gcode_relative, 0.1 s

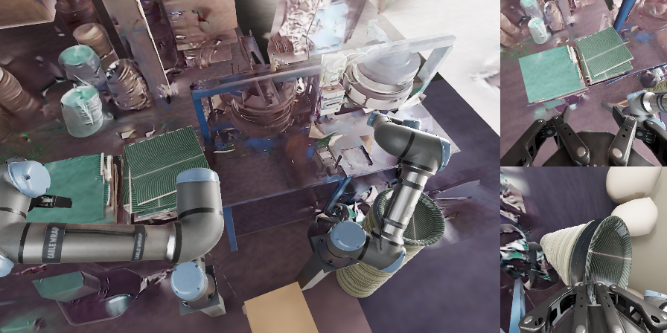R 186 -731 74, -65 18 -74, -72 19 67, 14. L 247 608 515, 30 -10 -95, -30 -95 0, 88. Camera -231 138 1261, 52 -13 -85, -26 -97 0

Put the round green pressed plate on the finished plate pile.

T1 G91 G1 X-0.6 Y0.1 Z-2.3 A-0.1 B0.4 C0.0 S2.9
T2 G91 G1 X0.0 Y0.0 Z0.0 A0.0 B0.0 C0.0 S87.5
